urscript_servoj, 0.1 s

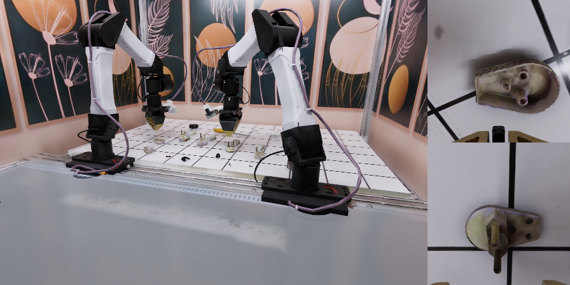R joints 45 114 89 -64 0 -47, 271 -43 72, 0 0 -100, 100 3 0, 40. L joints -6 94 61 -57 0 19, 275 279 67, 0 1 -100, -43 -90 -1, 4. Camera -599 -283 295, 91 32 -28, 33 -94 0
servoj([0.7915, 1.9929, 1.5455, -1.1149, 0.0059, -0.8285]) # right
rq_move(145) # right
servoj([-0.1003, 1.6338, 1.0599, -0.9895, -0.0056, 0.3293]) # left
rq_move(244) # left

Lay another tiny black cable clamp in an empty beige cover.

rq_move(144) # right
servoj([-0.0806, 1.6651, 1.0622, -0.9656, 0.0015, 0.2875]) # left
rq_move(255) # left
